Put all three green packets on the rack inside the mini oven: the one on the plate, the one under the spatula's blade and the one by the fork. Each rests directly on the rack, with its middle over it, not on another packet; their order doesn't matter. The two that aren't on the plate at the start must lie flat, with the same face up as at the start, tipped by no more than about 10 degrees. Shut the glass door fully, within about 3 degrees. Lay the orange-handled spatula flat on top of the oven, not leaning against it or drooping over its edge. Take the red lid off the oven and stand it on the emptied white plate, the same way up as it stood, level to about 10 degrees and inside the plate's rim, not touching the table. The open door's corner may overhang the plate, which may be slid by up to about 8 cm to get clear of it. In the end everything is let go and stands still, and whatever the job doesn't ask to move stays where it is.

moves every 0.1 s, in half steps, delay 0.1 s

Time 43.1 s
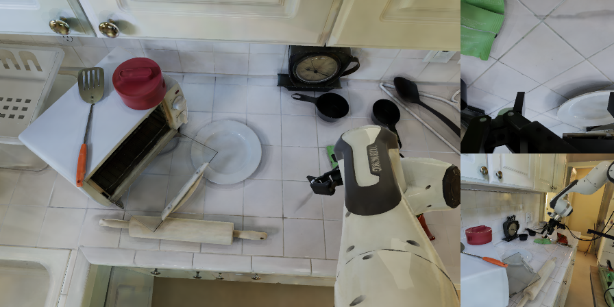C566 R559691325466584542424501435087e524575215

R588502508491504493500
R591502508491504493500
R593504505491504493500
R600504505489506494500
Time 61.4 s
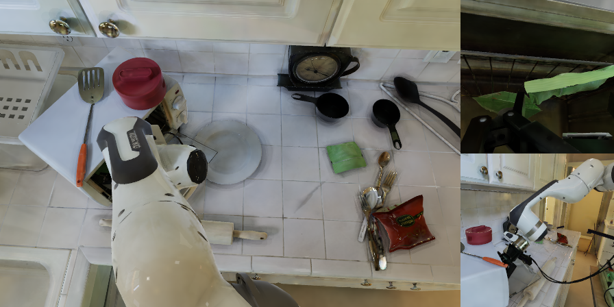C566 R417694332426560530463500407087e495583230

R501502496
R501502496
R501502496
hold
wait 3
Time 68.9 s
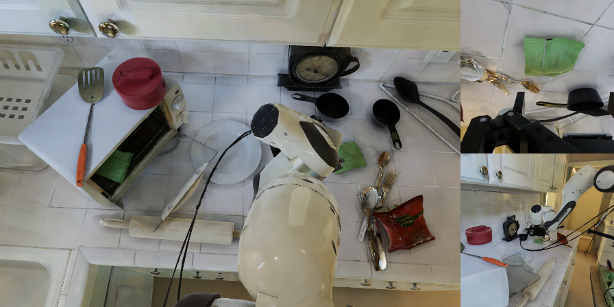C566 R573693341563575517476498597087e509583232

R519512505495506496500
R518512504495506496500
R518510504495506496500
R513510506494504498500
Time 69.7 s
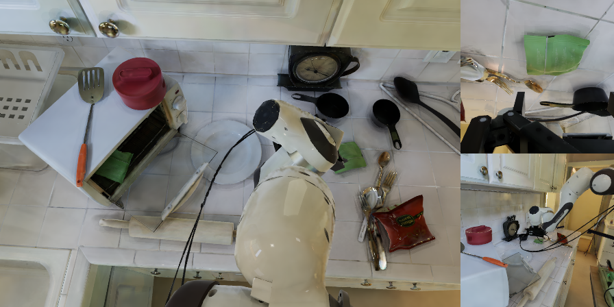C566 R576695342565574514479500598087e508586235

R497496498
R495496496
R495496496
R497496495
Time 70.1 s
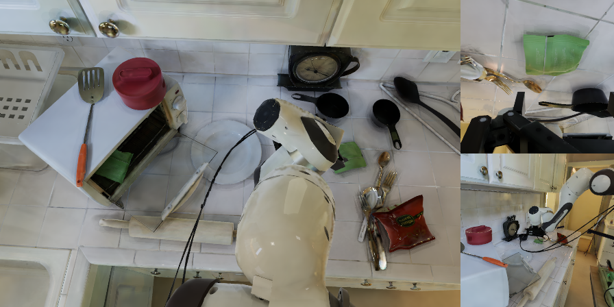C566 R576695342565575513478501598087e509586235

R497496495
R498496496
R498496496
R498498496
R498500496
R498502496
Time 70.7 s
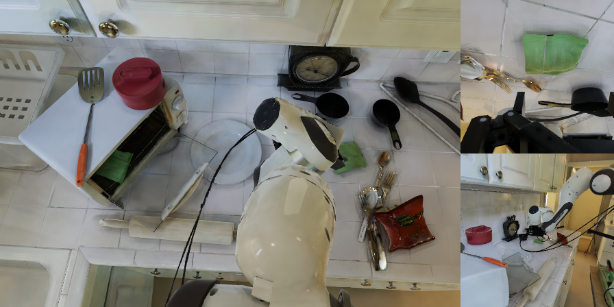C566 R576695343565575514478501598087e509586235

R498502493
R499502494
R498502496
hold
hold
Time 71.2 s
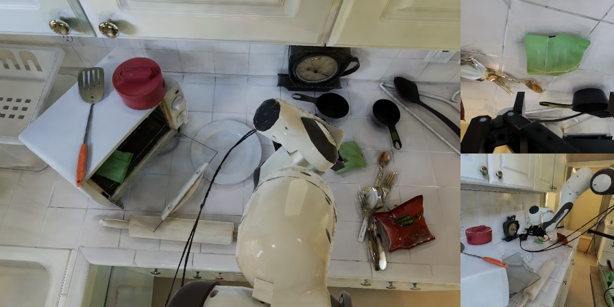C566 R576695342565575513478501598087e509586235

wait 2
R513526503
R529552502503502500500
R535562505
R546580513
R551590520
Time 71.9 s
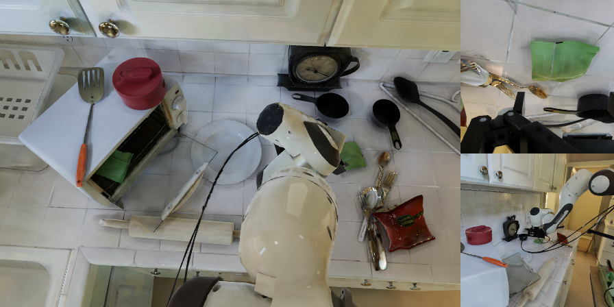C566 R579701340564576512479502598087e509588237

R541570522
R543568529505500497500
R544566535505500497500
R538556535505500497500
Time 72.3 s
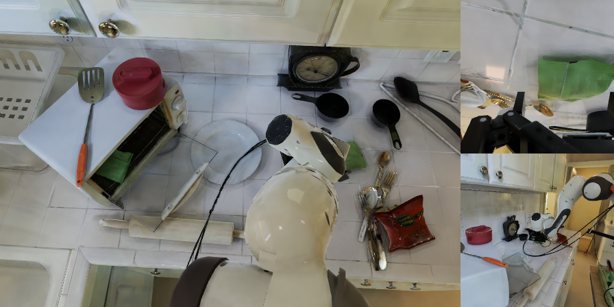C566 R584711339564576512479503598087e510593242

R535548533505500497500
R525532530505500497500
R517520526505500497500
R513516523505500497500
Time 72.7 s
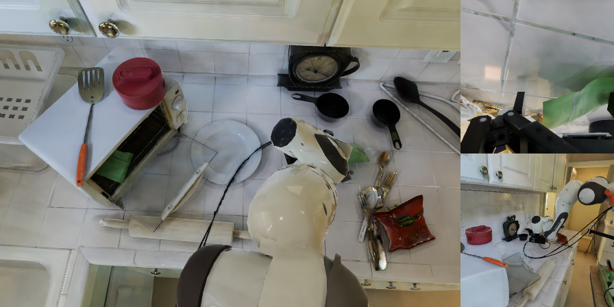C566 R586715341564576512479503598087e511596246

R511514521505500497500
R511512521507500498500
R511512521507500498500
R509510517505500497461
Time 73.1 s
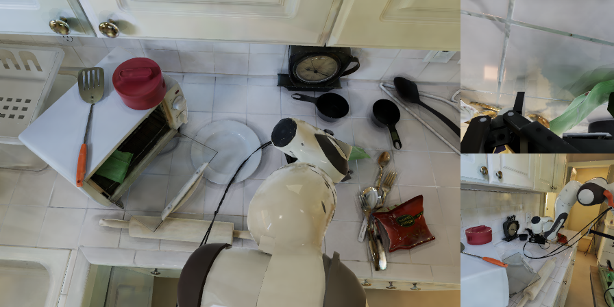C566 R587715342564576512479502598087e511597246

R506508512502500497461
R502504507501500498464
R499502502498500499474
R497500498500500500484
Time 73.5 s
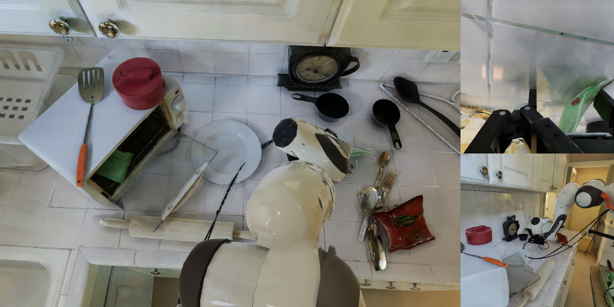C566 R588716344565575514479500598059e511599248

R495502496500500500494
R495502496500500500494
R495502496499500502494
R495502496
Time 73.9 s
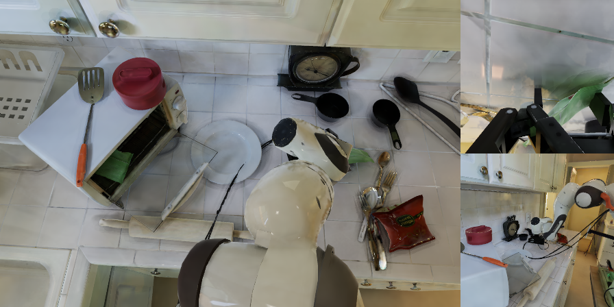C566 R588716344565574514479500598053e510599248

R495502496
R495502496
R495502496
R488470496
R482438496
R462398493498488506490
R449362487497478508490e512400405
R436338472493468509490e521380377
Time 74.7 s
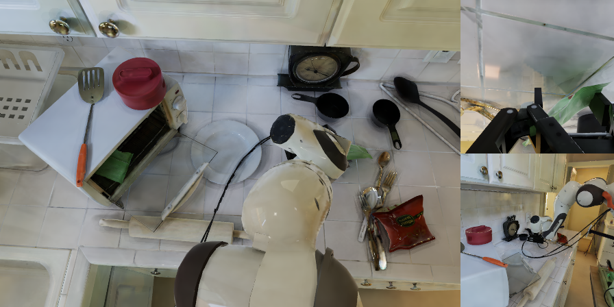C566 R585711346564575517477499597053e510596246

R450372463493474509490
R446370455490470510490
R464412459491478505490
R479442463492486504490
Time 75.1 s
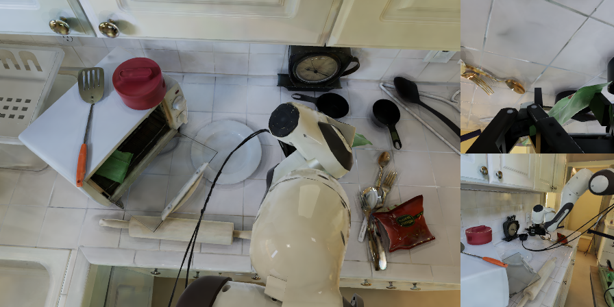C566 R576692346557578525463498593053e511585234

R492466468493492502490
R500480474493494499490
R503484480493496499490
R505482484494496498490
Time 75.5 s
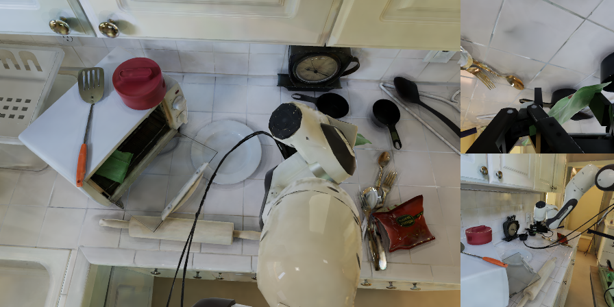C566 R575690344556579525461499592053e512581229

R506480487
R504482488
R503488492
R501496496
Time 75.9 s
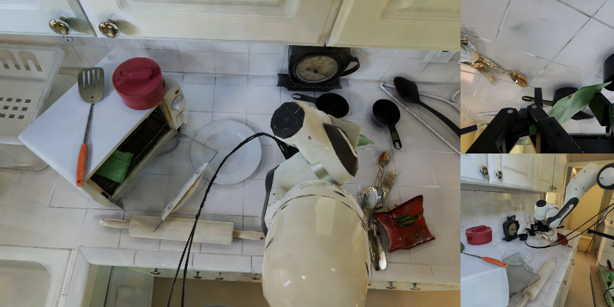C566 R576688342556579524459501591053e513580228

hold
R499506502
R500504503
R502504504
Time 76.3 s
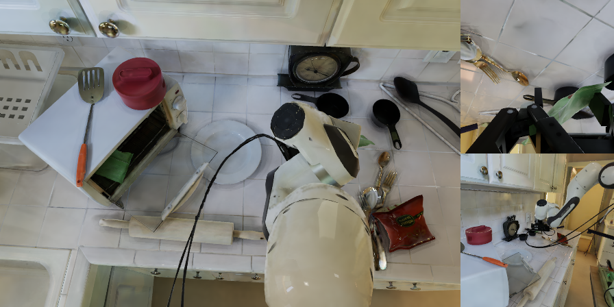C566 R575687342556579524459501591053e513579227

R502502504
R502502504
R502502504
R502502504
R502502504
R472500500500488503490
R443496495499472504490
R437496493499470507490
R418490484498462509490
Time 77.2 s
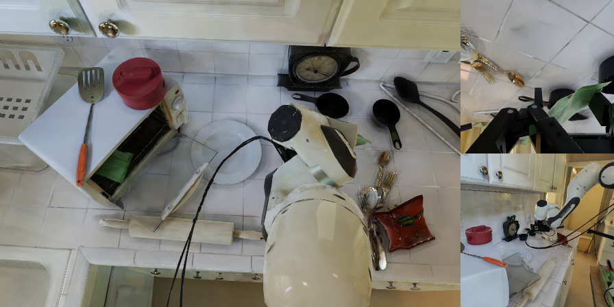C566 R572688342554579527454501589053e513579226

R409484476498456509490
R422482476498462509490
R416480471498458509490
R408480471497454510490
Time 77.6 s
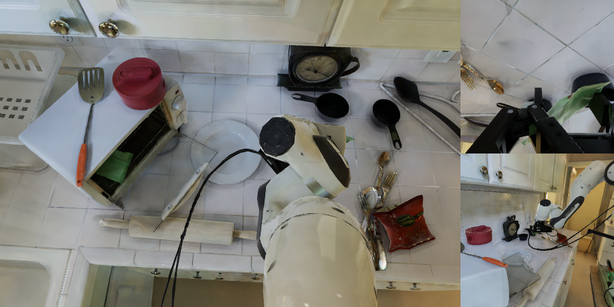C566 R561688342547581535439501579053e513576221

R421484474498460509490
R416484471497460510490
R413484472497458510490
R425484476497464510490
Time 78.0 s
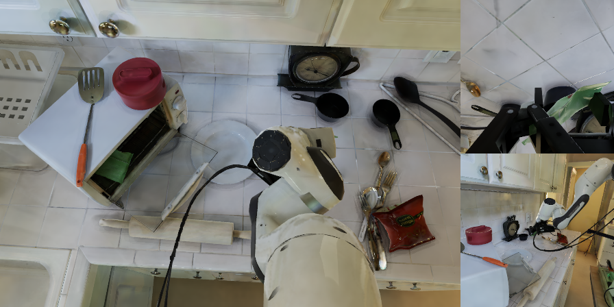C566 R549687339537583541424502565052e513574216

R420484475495460509490
R414482473495456509490
R427482476498464509490
R423482475497462508490
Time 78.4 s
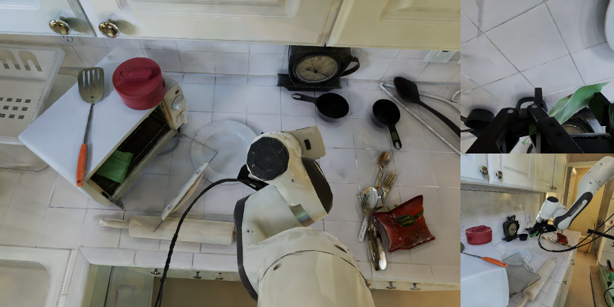C566 R536686337525586544412501547052e513572211

R419480474498458506490
R432482477498464506490
R427480476498460506490
R423480475498458506490
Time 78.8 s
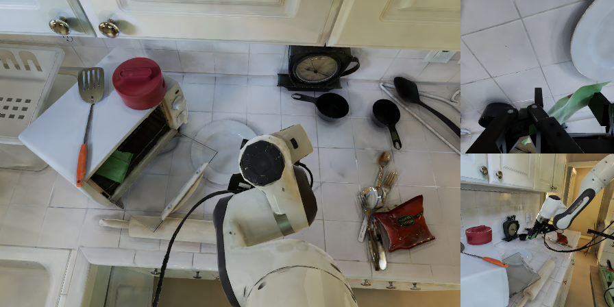C566 R526685335516588545405501532052e512571208

R433482478499464504490
R425482479499462504490
R418482478499458504490
R429482480499464504490
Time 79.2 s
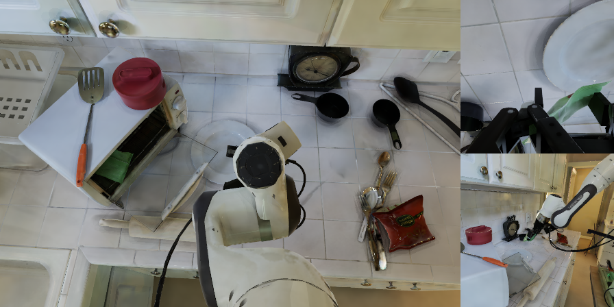C566 R515684333506589545401500513052e511570205

R421484481502462504490
R416484480503460502490
R427486483503464502490
R422488486508464503490
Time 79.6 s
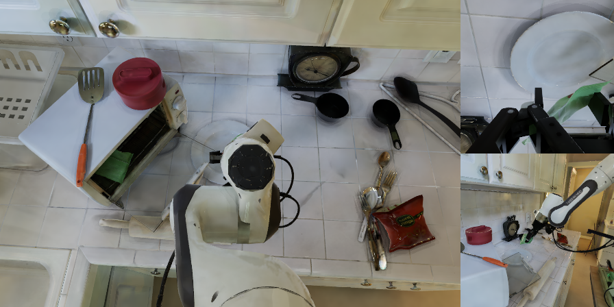C566 R501683331495589545400499491052e509569203

R417488488511462506490
R428490491512466504490
R424490499518466506490
R422490505522464507490
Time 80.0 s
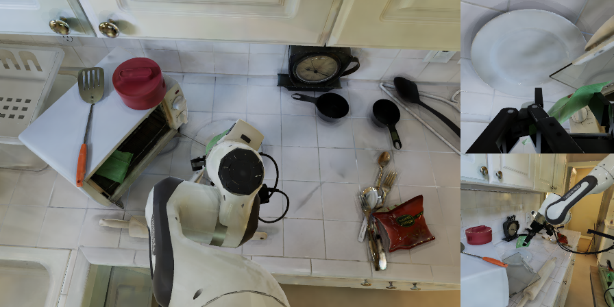C566 R488683330484588545404496473052e507569203

R440492508521472506490
R442494515523474506490
R465496521519484502490
R456500526522480505490
